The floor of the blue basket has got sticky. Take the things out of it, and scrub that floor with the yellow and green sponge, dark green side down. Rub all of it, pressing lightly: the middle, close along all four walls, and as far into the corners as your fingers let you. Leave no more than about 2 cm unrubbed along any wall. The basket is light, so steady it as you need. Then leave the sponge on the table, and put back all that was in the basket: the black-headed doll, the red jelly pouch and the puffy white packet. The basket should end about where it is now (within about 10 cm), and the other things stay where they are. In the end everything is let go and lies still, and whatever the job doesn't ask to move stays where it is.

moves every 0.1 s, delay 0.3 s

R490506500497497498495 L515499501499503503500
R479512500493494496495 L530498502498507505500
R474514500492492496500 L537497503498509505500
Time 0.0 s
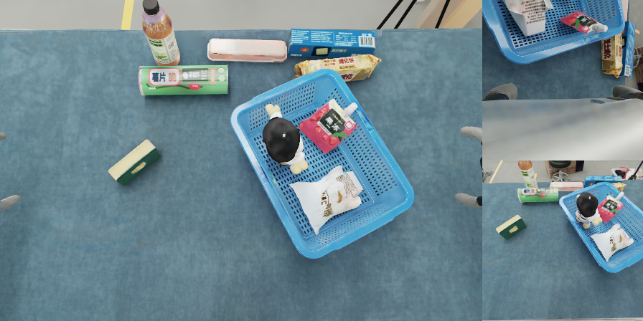C574 R603658289457580542492450586106e622585211 L401665287546577544488456589101e383593210

R484509500495495497500 L523498502499506503500
R484510500494495497500 L524498502499506503500
R478513501492494496500 L530498503498507506500
R474515502492492495500 L537497504498508505500
R483510501495495497500 L523498502498505503500
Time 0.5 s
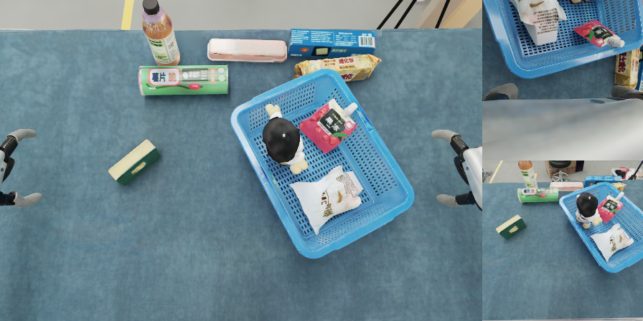C574 R593664289459586529480460590104e622583215 L414664288543582537503457590101e383591213

R484510500494495497500 L524498503498506503500
R480514501492494496500 L529497505498507506500
R476515501492493496500 L536495506498509506500
R485510500495495497500 L523496504499506503500
R486510500494495497500 L523496505499506503500
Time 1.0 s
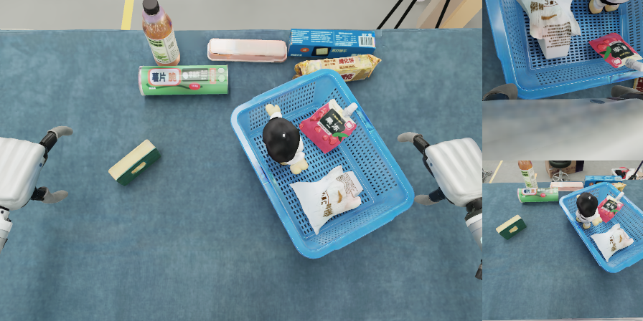C574 R584670290463592515468472591104e620581221 L428663290540586530516461591101e384589218

R484514500492494496500 L529497507498507506500
R480516500492492496500 L537494508498508506500
R487511500495495497500 L524496505498505503500
R489515499495496497500 L525496505498506502500
R488522499494495497500 L530496507498507505500
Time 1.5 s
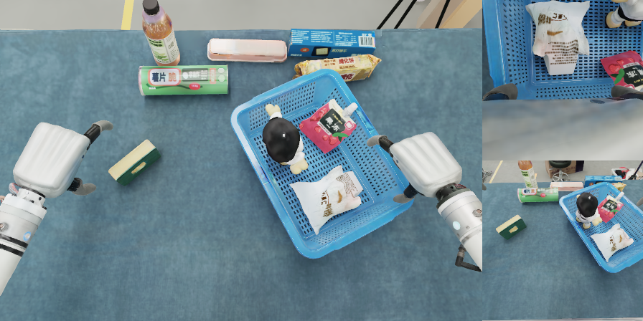C574 R573677290469595498455487588104e617580229 L445661293534592522533466588101e386587227

R486525498493494496500 L537493508499508505500
R491517499495496497500 L525496504499505503500
R496507499 L525497504498505502500
R500502499 L531497506498506504500
L539494506498507504500
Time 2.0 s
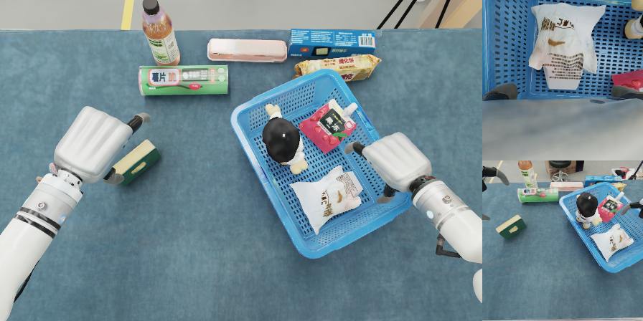C574 R568685290475596488448497585104e615582235 L458659296529594517544470585101e391585236

L526496503498505502500
L526497503499505502500
L531497505499505504500
L538494505498506503500
L526496503498504502500
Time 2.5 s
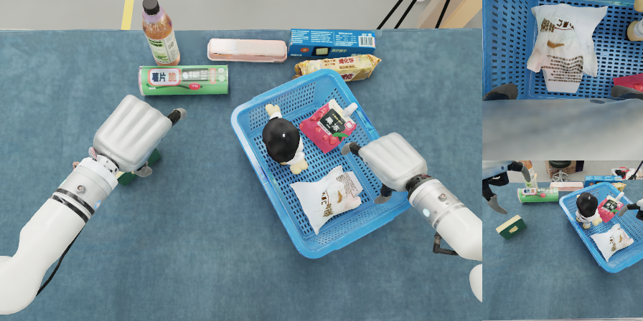C574 R568686290475596487447498585104e614582236 L473657298523596512555477580101e399583247

L525497503499504503500
L531498505499505504500
L538495505499507503500
L526497503499505502500
L526498503499504503500
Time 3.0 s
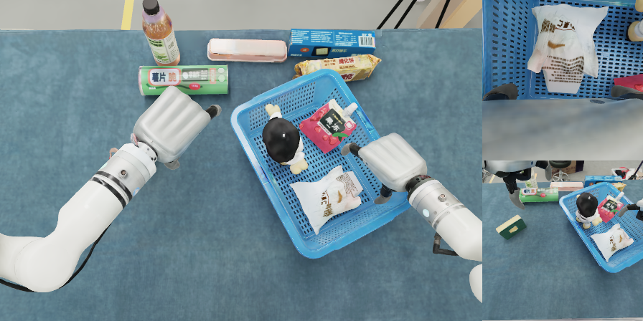C574 R568686290475596487447498585104e614582236 L486656301519598508562482576101e409580256

L531500504498505505500
L539497503498507504500
L526498502499505502500
L526502502499505503500
L530506504498506505500
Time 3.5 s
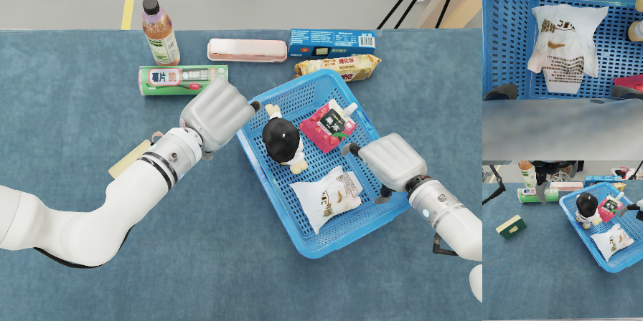C574 R568686290475596487447498585104e614582236 L504654303512599505571488570101e425575264

L535505502498508505500
L525503501499506503500
L518508500499504503500
L514512501499503503500
L513512499498504503500
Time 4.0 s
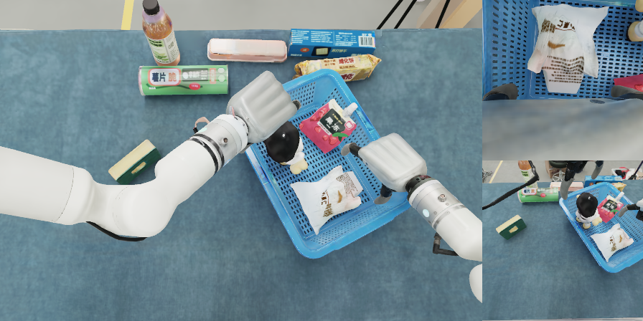C574 R568686290475596487447498585103e614582236 L517655305506600502577494563101e437571266

L510511499499503502500
L508509500499502502500
L506507499499502502500
L506505500
L505507500500502501500
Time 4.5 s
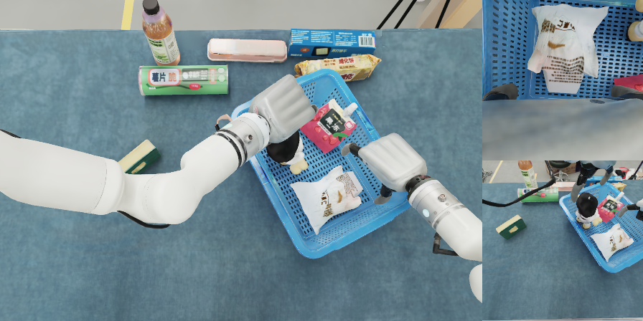C574 R568686290475596487447498585103e614582236 L523660306502600500581498559101e444573267

L505507500499502502500
L505506500499502502500
L503503499
L500502498
hold
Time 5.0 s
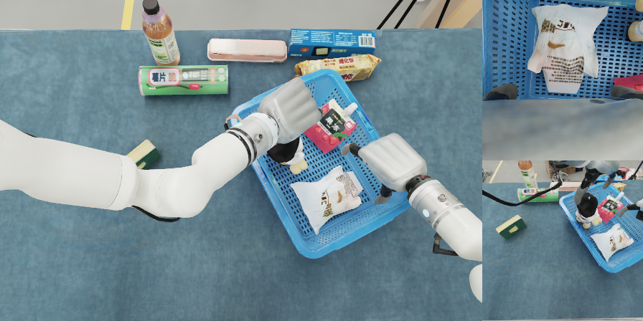C574 R568686290475596487447498585103e614582236 L527663306500600500583500556101e447574267

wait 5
R498509499 L499512500
R496516498 L498522500
R496516498 L497524498
R499508500 L499513499
R499508500 L500510501
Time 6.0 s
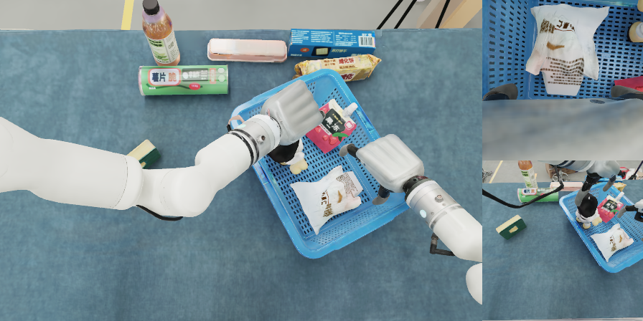C574 R567689290475596487447498585103e614584236 L527666306499600500583501556101e448576267

R499511500 L500511502
R498511498 L499511500
R500508499 L500509499
R500504500 L500505500
R500504501 L500503499
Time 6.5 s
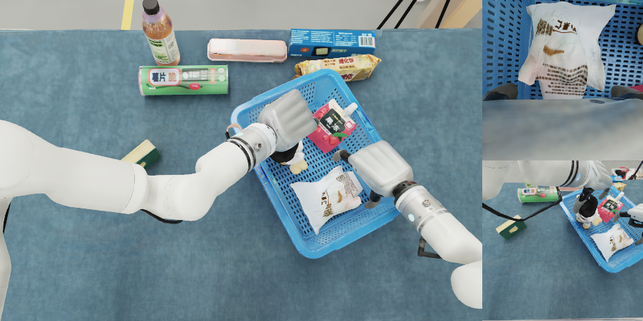C574 R565695289475596486447498585103e613590237 L526673306499600499583501556101e448583268

R500505501 L500502499
R500506500
R500507499
R500504500
hold
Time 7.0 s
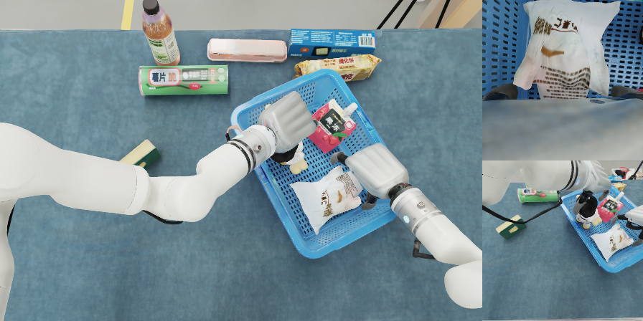C574 R565698289475596487447498585103e612593237 L526674306499600500583501556101e448585267

hold
hold
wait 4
R500500500500500500460 L500500500500500500460
R500500500500500500460 L500500500500500500460
R500500500500500500460 L500500500500500500460
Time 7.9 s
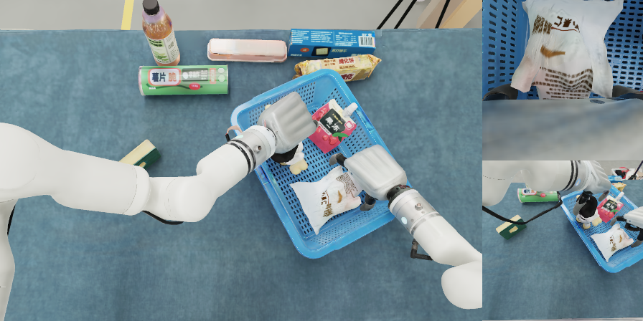C574 R565699288475596487447498585103e612595237 L526675306499600499583501556101e448585267

R500500500500500500460 L500500500500500500460
R500500500500500500460 L500500500500500500460
R500500500500500500460 L500500500500500500460
R500500500500500500460
hold
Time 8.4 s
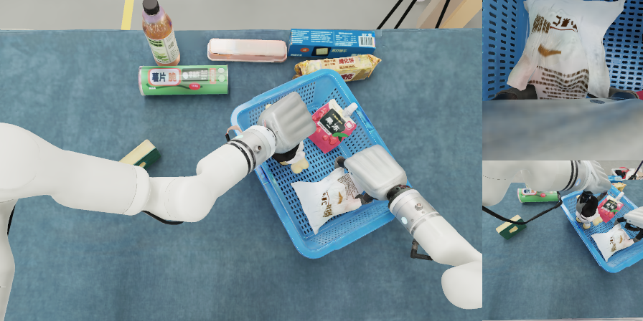C574 R565699288475596487447498585053e612595237 L526675306499600500583501556065e448584267

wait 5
L498485501
L496470501
L497461505
L499473506
R501477503 L494466506
R502455506500502500490 L487452506
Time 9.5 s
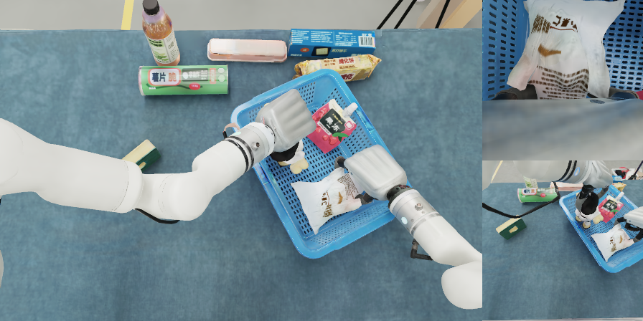C574 R565699288475596487447498585053e612594237 L525669305499600498583502556065e446578267

R509444507501504500490 L474447514502498500490
R514445501500505500490 L465456513502497500490
R521457498500506499490 L462473511
R523468498500506499490 L463484511501498501490
R526474496500506499490 L465489509
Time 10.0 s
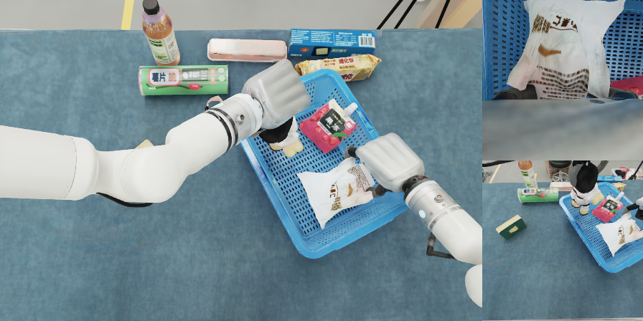C574 R567682289474596488450498587053e614580236 L517649308499600499582502557065e440560264

R517484497500503499490 L479491507
R519490496500503499490 L479498507501499500490
R527489494500506499490 L474502507
R535488495500507498490 L465504510501498501490
R522492496500504499490 L478500508
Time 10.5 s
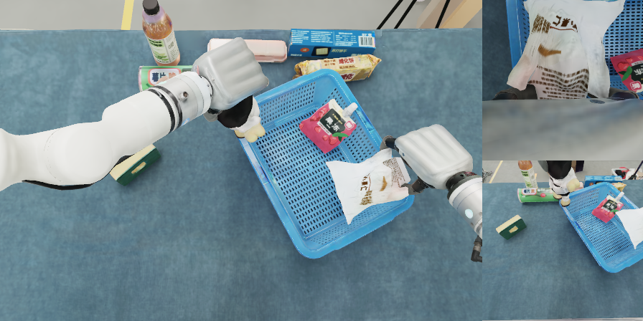C574 R577668288474596490458498591053e615563229 L501644312497600498581503559064e426554258

R524497496500503499490 L484507507
R531498494500505499490 L482517507
R539498493500506498490 L477525506
R523497495500503499490 L486515504
R524500495500502498490 L490517503501499500490
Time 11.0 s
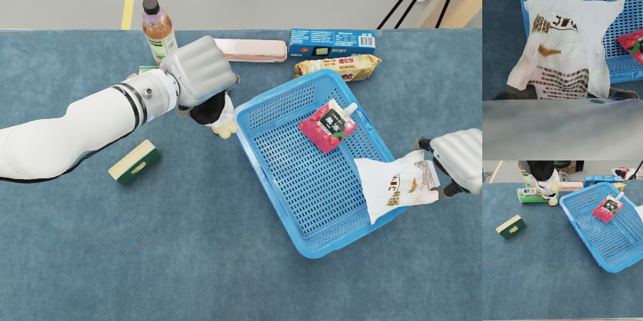C574 R593664285474596493468499595053e616558223 L487650315496600499580504560064e416560256

R530503495500504499490 L491524504
R539505493500505498490 L488531503501499501490
R523504495 L492518503
R521508495500502499490 L496514503
R526512494500503500490 L496517504
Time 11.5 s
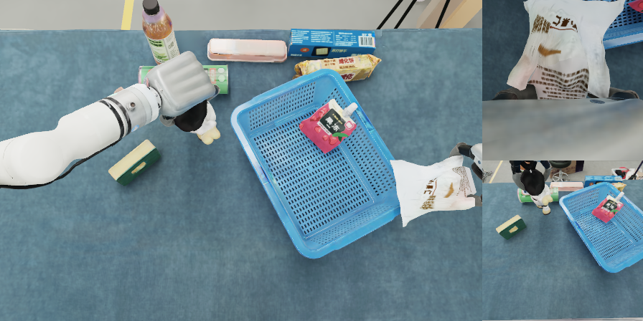C574 R606664283474596494475499597053e616557220 L481661316496600498579504561064e409571256

R533515491500504499490 L496521502
R520510494 L499512502
R516515495500501500490 L500507503
R519522494500502500490 L501507504
R523528491500504499490 L501510503
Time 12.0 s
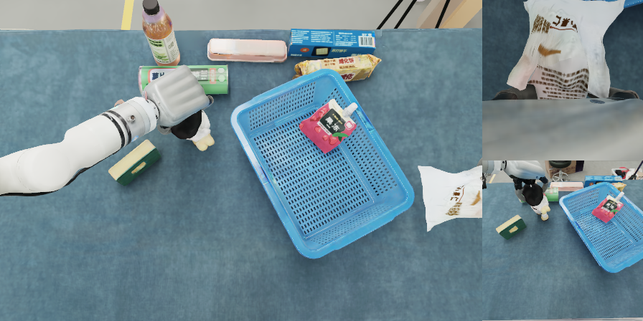C574 R620669280475597496480499598053e619563218 L478672316495600498579505561064e407582255

R513517494 L501505502
R510519495500502500490
R513526496500502500490
R513531493499503500490
R508521495
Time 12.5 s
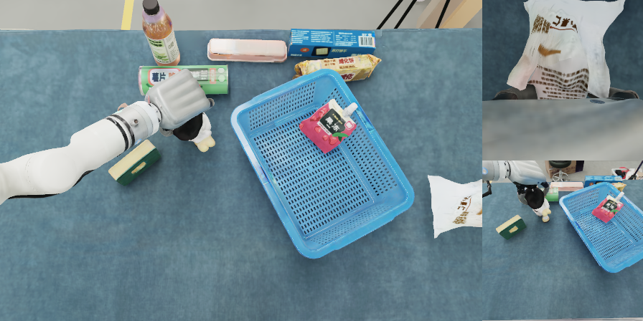C574 R629680277476597498485498599053e621574217 L478676317496600499579504561064e407587255

R505518497
R505517498501501500490
R503517497
R502513498
R502510499
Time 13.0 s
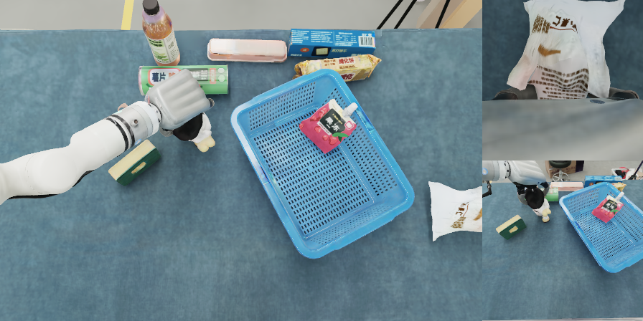C574 R634691275476597498488499599053e621585216 L478676317496600499579504561064e407587255

R501508499
R500508499
R500508500
R500507499
R499507500
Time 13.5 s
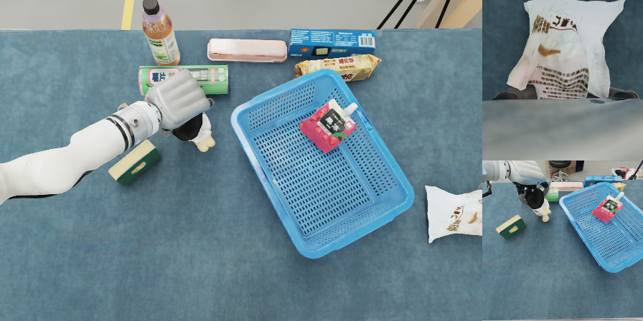C574 R635697274476597498488499599053e621592215 L478676317496600500579504561064e407587255

R499505500
R499502500
R500501499
hold
hold
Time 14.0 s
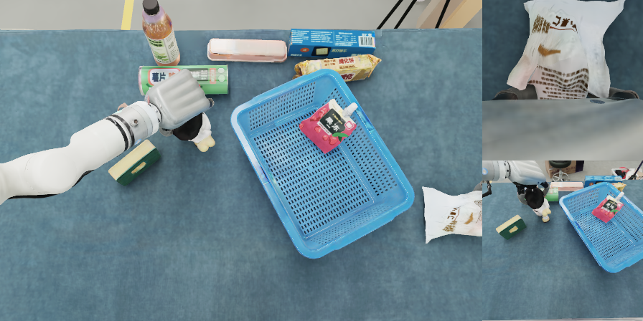C574 R635700274476597498488499599053e620595215 L478676317495600500579504561064e407587255

R500500499499501500540 L500500500500499500540
R500500500500501500540 L500500500500499500540
R501500500500501500540 L500500500500500500528
R500500501500500500521 L500500499500500500509
R500500501500500500509 L500500499500500500505
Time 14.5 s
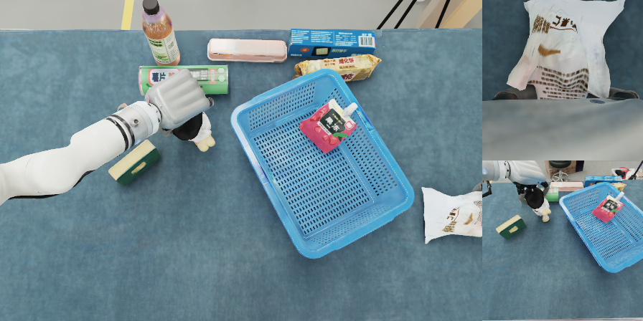C574 R634700274476597498488499599065e620595215 L478676317496600500579504561077e407587255

hold
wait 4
R499479503501499499500 L497482499500496499500
R499457506501498497500 L494464498500492497500
R492458513503497494500 L491467501501489495500
R480473514503495493500 L488482500501488495500
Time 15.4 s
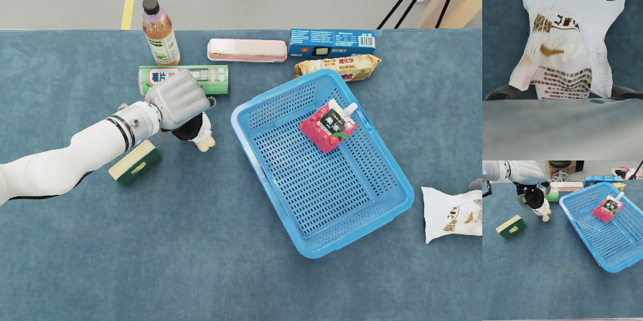C574 R634699274476597498488499599094e620593216 L478675316496600499578504562093e407586255

R473482512502495495500 L488491496500488495500
R474484514503496495500 L488492497501488495500
R470488514503496495500 L487494497501488495500
R468491514503496495500 L487495496500487494500
R469491514503496495500 L487495496500487494500
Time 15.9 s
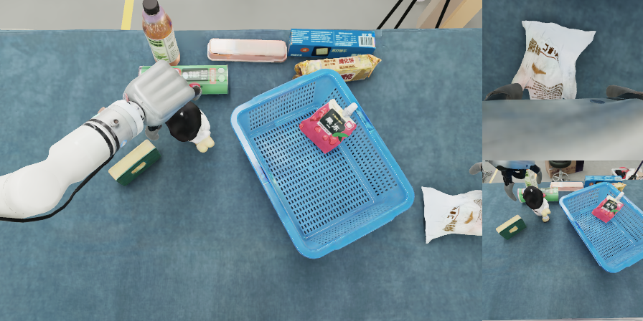C574 R626684280488599500480497598094e621579217 L473664314504600499565498576093e405577253

R468492515503496495500 L488496496501488494500
R467493514503496496500 L489497496501488495500
R466494514503496496500 L490498495500488495500
R467495515503496495500 L490498495500488494500
R467495516503497496500 L489499495501488494500
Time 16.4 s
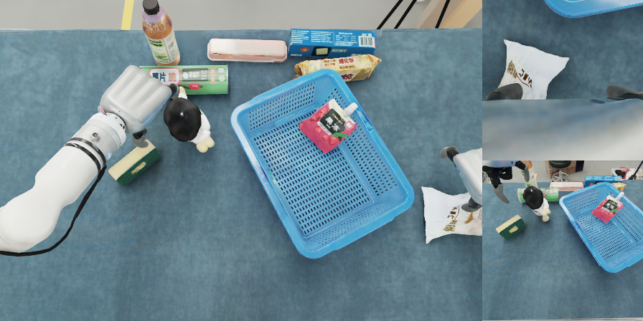C574 R610680287500600504470496595094e620578220 L466663311514599501547493588093e402579250

R467497516503496496500 L489499495501488494500
R467498516503496495500 L489499495501488494500
R467498516503496495500 L489499495501488494500
R467498516503496496500 L489500494500488494500
R468499517503496495500 L489501494500487494500
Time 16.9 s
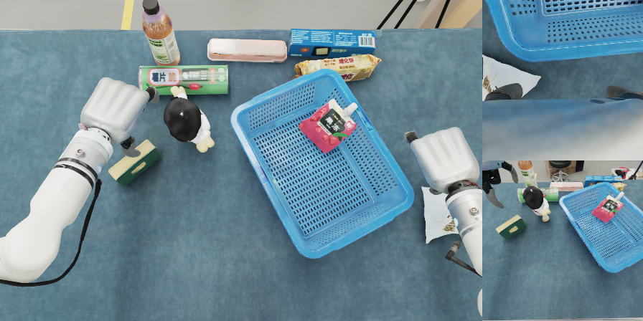C574 R594677295510599510461495592094e618583228 L460663308522597505526490596093e399586248

R468500517502496495500 L489502494501487494500
R468501517502496495500 L490503493501488494500
R469501518503495495500 L489504492501488494500
R470502518503495495500 L489505492500488495500
R470503518503496494500 L489506492500488495500
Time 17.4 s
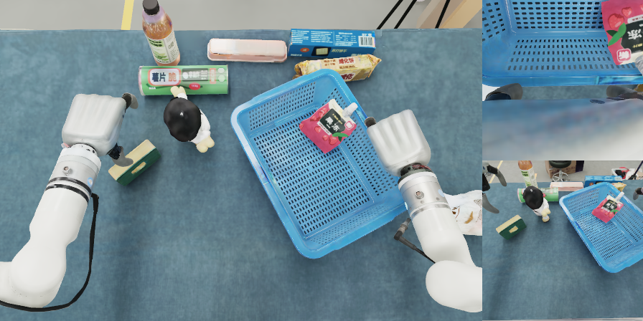C574 R577677304520597516453496588094e611591239 L454664304530595510503488599094e398594245

R469504518503496493500 L489507492501488494500
R469504518503495494500 L489507491501488494500
R475512519503495494500 L488510490500487494500
R480520519503494493500 L487512489500486494500
R484520514502495493500 L489511491500488495500
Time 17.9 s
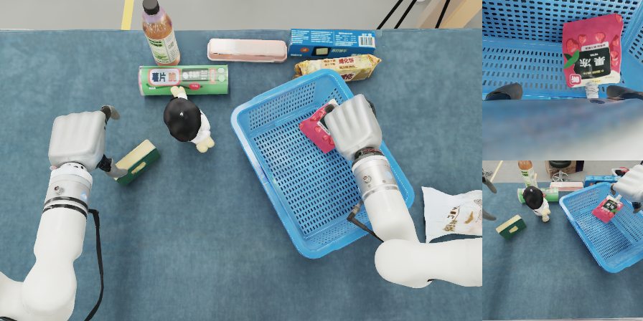C574 R561679313530593523444498583094e600599249 L448668299536592518481489598094e399604240

R491510507502497496500 L489513491501486494500
R497503502 L487517489501483493500
L488520489500483493500
L492518493500485493500
L495512497501489495500
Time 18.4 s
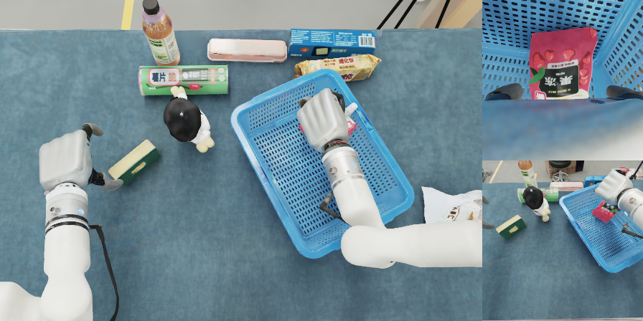C574 R553685320536589529438499579094e590606253 L441674294541587527457492590094e401615234

L497511499501492497500
L499510501501494497500
L500509501500495498500
L500507501500495498500
L500506501500496498500
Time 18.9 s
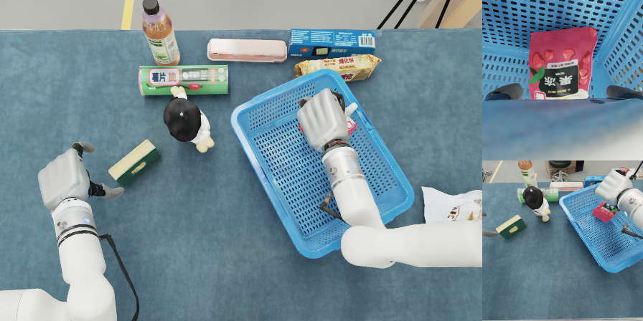C574 R553685320536588529438499579094e590606253 L438683290542584535439497579094e405624229

L499506501501496498500
L499506501501496498500
L500505501500497499500
L500502502
hold
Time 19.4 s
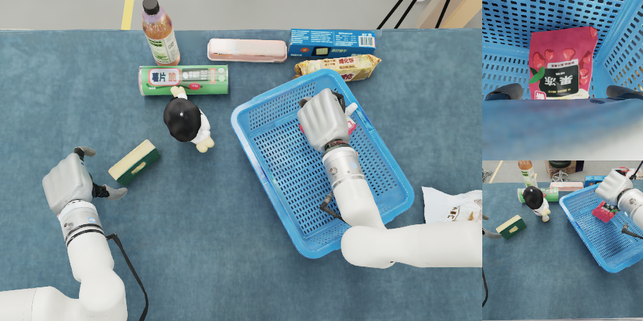C574 R553685320536588529438499579094e590606253 L438687290542582538434499575094e408627228

hold
hold
hold
hold
hold
hold
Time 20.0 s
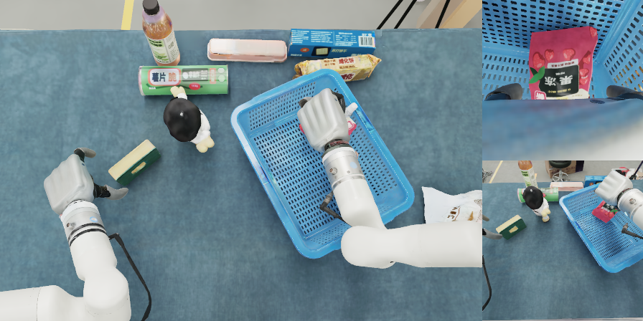C574 R553685320536588529438499579094e590607253 L438688290542582539432500573094e409628228

R503510502501499502500 L504512504501500500463
R505518505502499503500 L507523507501500500463
R506519503502499501500 L509523505499501500486
R503516503502498500500 L507516504
R503515503502498500500 L505512503
R502513503 L504510503
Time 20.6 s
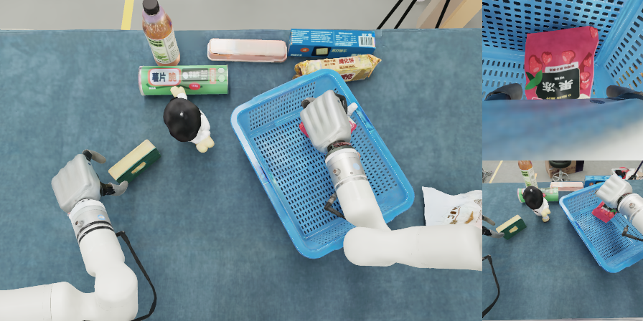C574 R555689322534589531438496579094e590610251 L439694292541582540432499573061e412630228

R501511502501499501500 L503508502e505499509
R501507501 L502505501e503497510
R502507500
R501507501 L497500500
R501508501 L497499500
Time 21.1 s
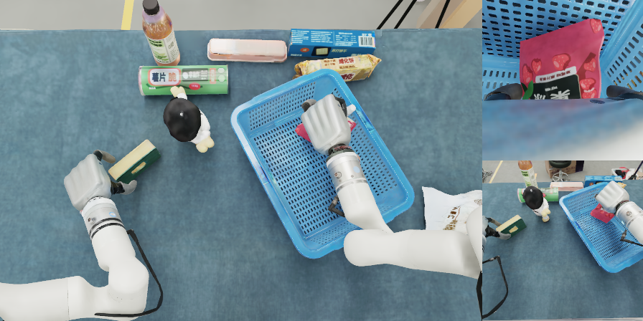C574 R556696324532588535437492577094e588615249 L442699294542582539432500573061e415631229

R501509500 L498500500
R500509499
R500507498 Le500497506
R499506497 Le500497506
R499505497
